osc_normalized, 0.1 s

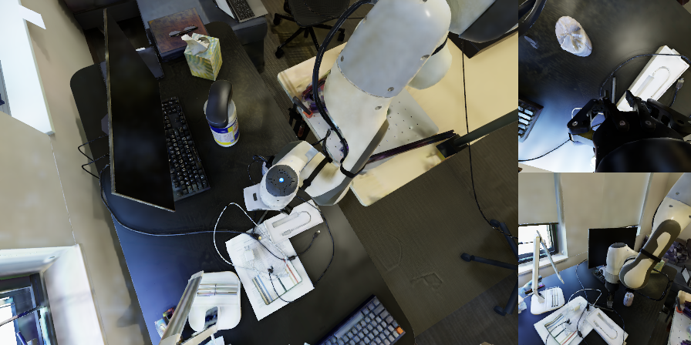R 449 155 70, -2 -1 -100, -45 89 0, 43. Camera 562 235 873, -16 -24 -96, -87 49 2

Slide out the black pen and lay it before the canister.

[0.000, 0.001, -0.054, 0.007, -0.005, 0.002, 0.45]
